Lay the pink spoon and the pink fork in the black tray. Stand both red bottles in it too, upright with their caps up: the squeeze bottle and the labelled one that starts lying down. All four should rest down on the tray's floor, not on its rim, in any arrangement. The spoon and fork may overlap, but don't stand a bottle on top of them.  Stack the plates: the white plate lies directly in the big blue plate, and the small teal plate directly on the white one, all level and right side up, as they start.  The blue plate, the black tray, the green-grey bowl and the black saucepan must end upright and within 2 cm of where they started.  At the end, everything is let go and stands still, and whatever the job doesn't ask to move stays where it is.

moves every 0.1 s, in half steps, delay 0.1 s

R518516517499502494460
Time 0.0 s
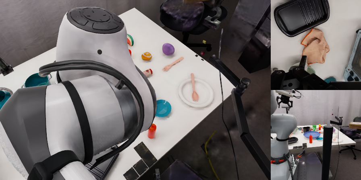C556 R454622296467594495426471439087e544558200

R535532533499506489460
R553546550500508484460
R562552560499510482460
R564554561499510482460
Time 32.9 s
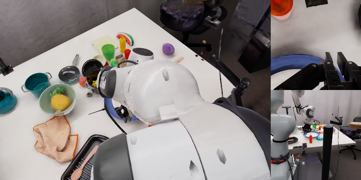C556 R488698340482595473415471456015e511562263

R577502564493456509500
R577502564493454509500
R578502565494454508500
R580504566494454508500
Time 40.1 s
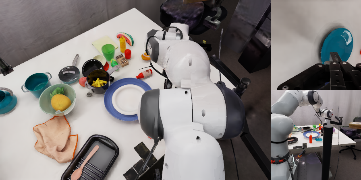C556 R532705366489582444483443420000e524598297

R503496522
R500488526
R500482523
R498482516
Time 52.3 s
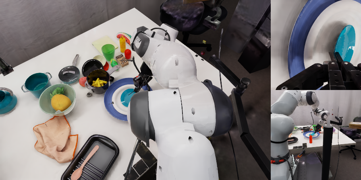C556 R497706381460585466435448444004e518596296

R502520497506510492496
R504520498503508492496
R504520498503508492496
R504520498503508492496
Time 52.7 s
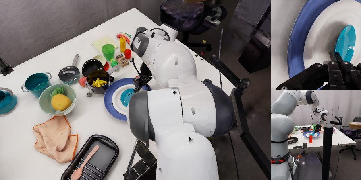C556 R497706381461586467435449444004e518595295

R502518497502508494496
R502518497504508495496
R502520497504508495496
R504520498504508495496
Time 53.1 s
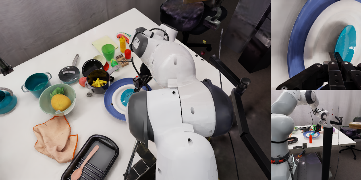C556 R497706381461586468434450444004e518595295

R502518497502506497496
R502518497501506496496
R502518497501506496496
R502518497501506496496
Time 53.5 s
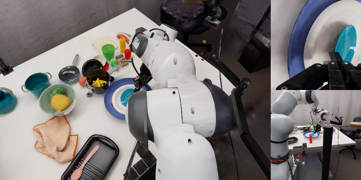C556 R497706381462587468433450445004e518594295

R502518497502506497496
R501516498
R501514498
R500514497
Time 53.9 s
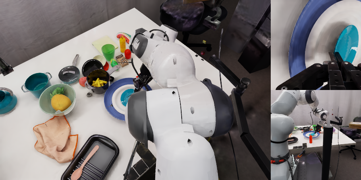C556 R497707381462587469433450445004e517594295

R500512497
R500512497
R500512497
R500512497
R500512497
R500512497
R500512497
R500512497
R500512497
R498510496500504497514
R497508495500504497511
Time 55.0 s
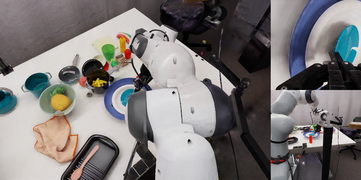C556 R497708381462587469432451445009e517594295

R497506495500504497510
R497496498
R504476508
R512460514
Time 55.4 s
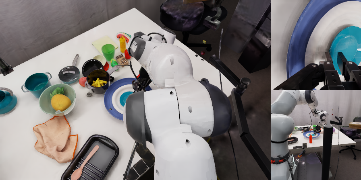C556 R497710380463587469432452446015e516594295

R521438522
R526420528503506500500
R535416536506518492500
R543420539508528486500
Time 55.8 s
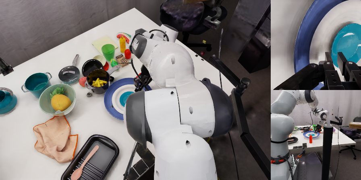C556 R500705384464589473429455447015e517592294

R552436547509536482534
R558454552512540479534
R560468553515540478531
R562478554516542477522
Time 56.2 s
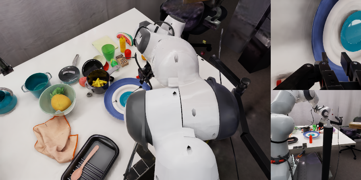C556 R508698393468594485416465459035e517589292

R562482554515542478514
R562482554515542478506
R563482556516542480500
R563482558518542481500
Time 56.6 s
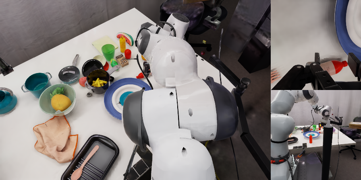C556 R519698403479598502405480478049e515589291

R563486558518542481500
R564490561518542481500
R564496564518540481500
R563500565518540484500
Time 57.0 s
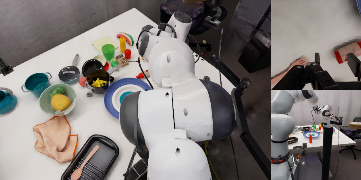C556 R529697412490598516401490498049e514590292

R564504567520540485500
R564504571520540485500
R545500556514528488500
R538498556513526490500
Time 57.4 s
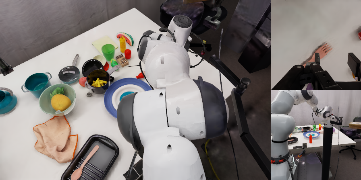C556 R538698418499597525401496514049e513592294

R535496556513524490500
R536496554515524491500
R526498544511516493500
R523500539509514495500
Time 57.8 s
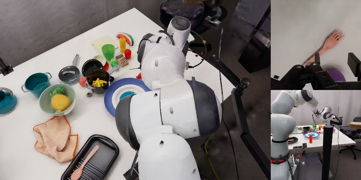C556 R543698423507595532403498525049e511596295

R520498536508512496500
R518496535507512495500
R517496534507512495500
R514498534507510495500
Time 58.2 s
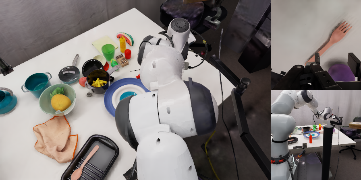C556 R546698426511593535405499531049e511598296

R512498533505510497500
R512500530505508497500
R512500527505508497500
R507498523504506498500
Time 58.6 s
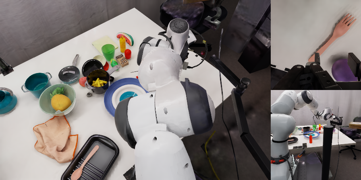C556 R548698429514592537406500535049e510600297

R502498520
R499498517
R499496514
R499498514
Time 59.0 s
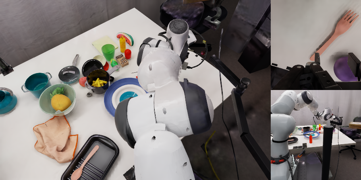C556 R549698429515591538407500537049e510601298

R499498514
R498500512
R499502507
hold
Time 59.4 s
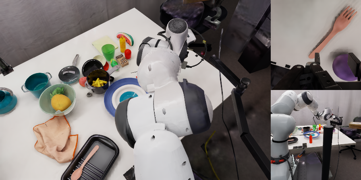C556 R548698431515591539407500537049e510602298

hold
R504500495
R502498494
R501498496
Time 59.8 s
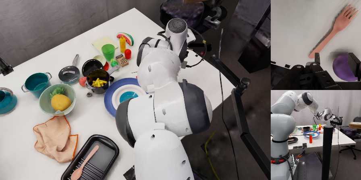C556 R549698431515591538407500537049e510603299

R498498496
R497498498
R497498498
R497498498
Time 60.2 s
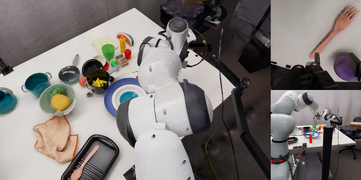C556 R549699431515592537407500537049e511605299

R497498498
R499526504
R503552510
R506572515
R511582522
R512572527
R511558532
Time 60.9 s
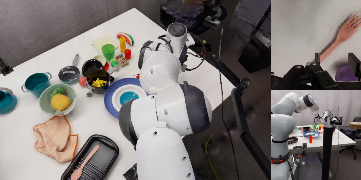C556 R549708431514593535407500537049e512609301

R508542532506500499500
R506532531506500499500
R504522527506502499500
R503514522506502499500
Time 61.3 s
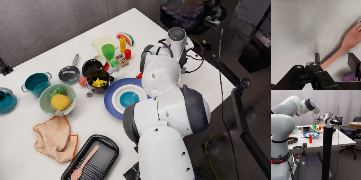C556 R551713434515592536407501537049e514615302

R500510516
R500506513
R501506511504500501460
R503508510504500501460
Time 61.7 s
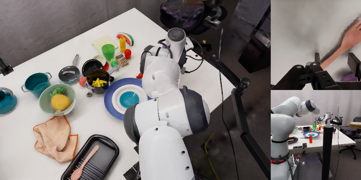C556 R550714435515592536407500537041e514617303

R504508508503500500460
R502508507503500500463
R499504507503500500472
R498500506503500500481
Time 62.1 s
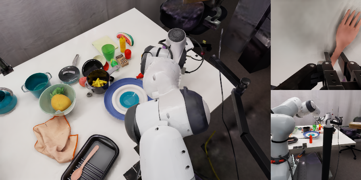C556 R551714435515592537407500537012e515618303

R499500502503500500488
R500500500502500501488
R498482499502500501488
R500462497
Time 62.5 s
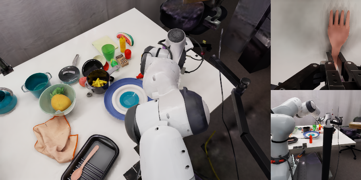C556 R551714436515591538407500537012e515618303

R498434496
R498410493
R499422489
R499448482494500501490
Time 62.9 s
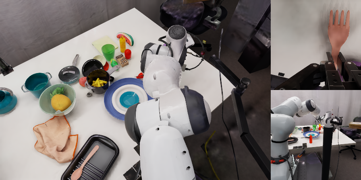C556 R551706439515590541407498537012e515616303

R500476472490500500490
R499492469488500498490
R499498469488500498490
R501496470490500500490
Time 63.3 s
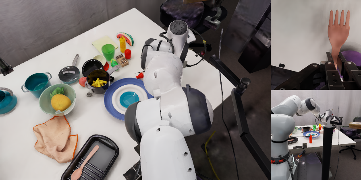C556 R551704439514590541407498537012e515613302

R500492474491500498490
R498490480494500498490
R498492486
R498496493
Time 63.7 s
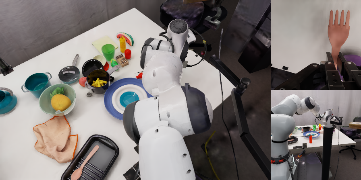C556 R551702436515591538407500537012e514611301

hold
R503504502
R502504504
R501502506
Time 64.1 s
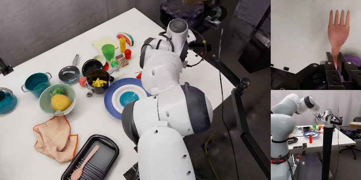C556 R551702435515592537407500537012e513609301

R502500507
R502500507
R501500506
R501500506
R502500507
R494496485503504500490
R487490464507508498490
R475484439508510496490
R462478416508512496490
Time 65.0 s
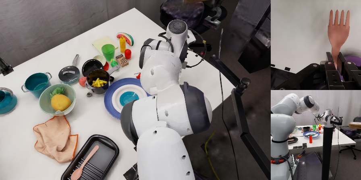C556 R550702433517591539408501540012e510607300

R449476400505512497490
R444474391505512497490
R442476390504510498490
R442478390504510498490
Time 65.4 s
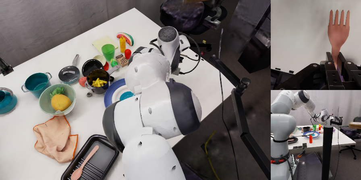C556 R542700423522589540410502544012e501597294

R442480393503508500490
R443480395503508500490
R442482400503506500490
R439482403
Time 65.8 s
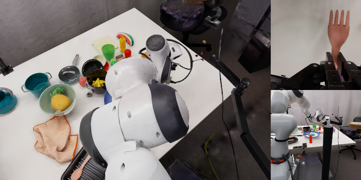C556 R533698410525589539412503548012e492589286

R436482408
R436482410
R435482415504502501490
R435482415
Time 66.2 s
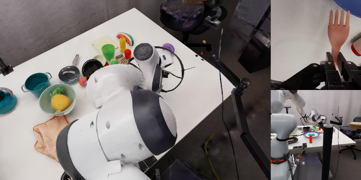C556 R522698397526588539413504549012e484583276

R435484418
R434484419
R434484422
R433484424
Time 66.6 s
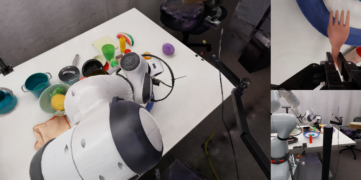C556 R512697387527588539413504550012e478579268

R435484425
R433486426
R435486428505498504490
R435486428505498504490
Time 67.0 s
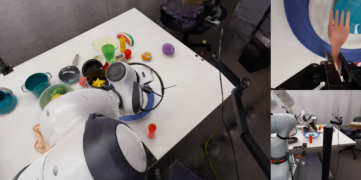C556 R502697376527588539414505550012e472577258

R435486428506496502490
R435486428508496503490
R435486428508496503490
R435488428508496503490
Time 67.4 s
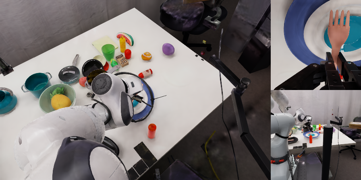C556 R492697365527588540413505549012e468575248

R436488429506496505490
R438488430508496506490
R440488431509496505490
R440490431509498505490
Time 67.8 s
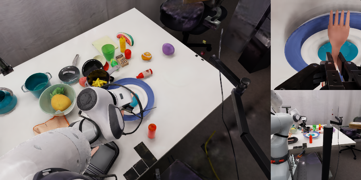C556 R481698352527587541412504548012e464574235

R441490430509498505490
R441490430509498505490
R445492431510498503490
R447492432510498503490
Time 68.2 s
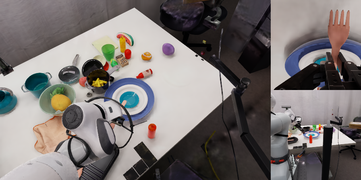C556 R473698341525587543411503546012e464574224

R450494432509498502490
R451492433509498502490
R452494431507498501490
R454494430506498502490
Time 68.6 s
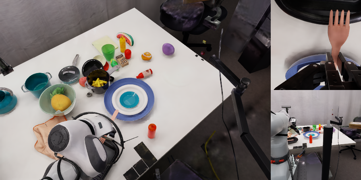C556 R465699329524586545410502545012e464575212

R453496427506500502490
R453498427
R455498425503500502490
R455498428503498502490
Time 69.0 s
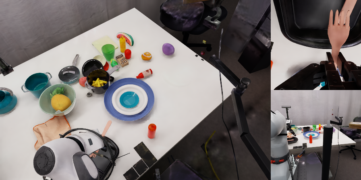C556 R457701315523586546410501543012e466577198

R456500427502498504490
R457504425498498506490
R459508426494498508490
R462512432493498509490
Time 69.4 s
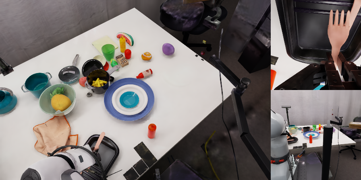C556 R452703304522586545409502542012e469578190

R469508449493500509490
R474518459488500511490
R476526466483500512490
R478530470482500513490
